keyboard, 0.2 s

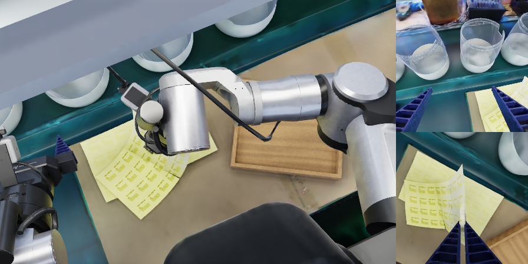R -65 996 249, -22 96 17, 59 -1 81, 8. L -314 907 195, -21 59 78, 97 -1 26, 103. Camera 1120, 0 97 24, 100 0 0

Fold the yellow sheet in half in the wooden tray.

R> d27 r6 w8 e8 x8
